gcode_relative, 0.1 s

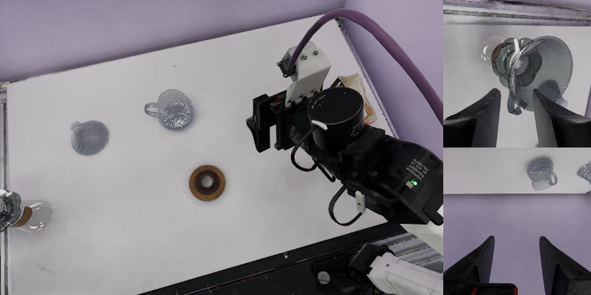R 334 -139 314, 84 25 -49, -22 97 12, 64. L 276 461 238, 36 52 -77, 90 4 44, 34. Camera 138 -3 781, 31 -8 -95, -25 -97 0

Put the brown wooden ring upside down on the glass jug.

T1 G91 G1 X-2.1 Y6.5 Z-12.4 A-1.2 B1.5 C1.5 S64.1
T2 G91 G1 X5.9 Y-18.0 Z0.3 A-2.3 B-2.6 C-4.5 S34.3
